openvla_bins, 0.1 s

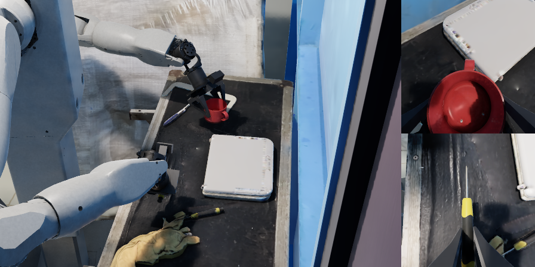R -103 151 1543, 9 33 94, 98 13 -14, 14. L 49 -78 1813, 49 87 3, -72 42 -56, 74. Camera 1139, 0 -79 -62

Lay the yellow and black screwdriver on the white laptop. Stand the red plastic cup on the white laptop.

135 125 130 130 131 129 0 132 131 124 130 128 128 175
